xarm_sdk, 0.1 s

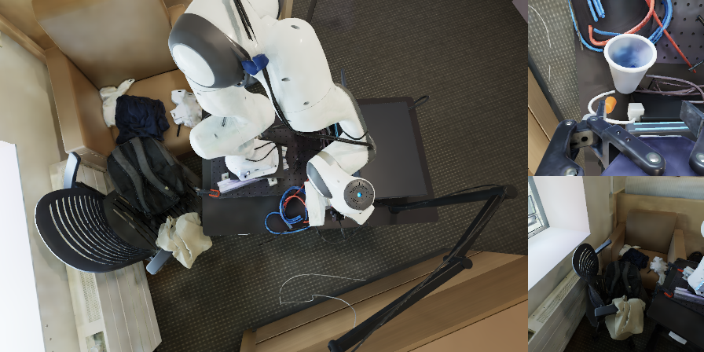R -323 198 156, -10 -8 -99, 4 -100 7, 88. Camera -67 287 1017, -2 -21 -98, -100 5 1
arm.set_servo_cartesian([-322.8, 197.9, 156.5, 175.7, 6.1, 1.9])
arm.set_gripper_position(850)

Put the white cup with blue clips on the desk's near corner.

arm.set_servo_cartesian([-320.5, 199.1, 147.2, 175.7, 6.1, 1.9])
